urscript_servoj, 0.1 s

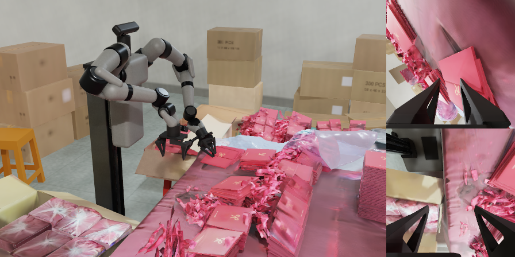R joints -53 74 -75 -141 -7 59 -56, 300 -187 160, -1 -2 -100, 100 -2 -1, 89. L joints -38 63 -90 -109 -53 23 1, 361 148 43, 65 -38 -66, -39 58 -72, 39. Camera 945 -1637 856, -34 88 -34, 93 36 0
servoj([-0.9253, 1.2935, -1.3117, -2.4650, -0.1184, 1.0295, -0.9857]) # right
rq_move(2) # right
servoj([-0.6654, 1.0937, -1.5640, -1.9018, -0.9291, 0.4031, 0.0201]) # left
rq_move(145) # left

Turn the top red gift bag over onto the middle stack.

servoj([-0.6609, 1.1172, -1.5913, -1.9243, -0.9370, 0.4182, 0.0323]) # left
